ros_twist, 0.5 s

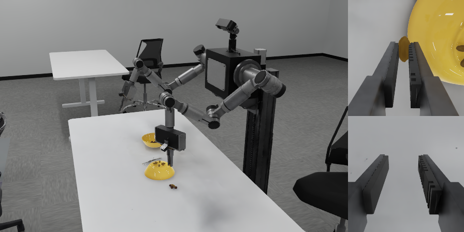R 547 -388 153, 42 0 -91, -1 -100 0, 24. L 449 267 81, 0 1 -100, 44 -90 -1, 8. Camera 940 1680 869, -32 -88 -34, -94 34 0

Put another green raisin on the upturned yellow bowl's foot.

right_twist: {linear: {x: 0.000, y: 0.000, z: 0.000}, angular: {x: 0.00, y: 0.00, z: 0.00}}
right_gripper: {position: 0.025}
left_twist: {linear: {x: 0.016, y: -0.129, z: -0.018}, angular: {x: -0.02, y: 0.01, z: -0.09}}
left_gripper: {position: 0.006}
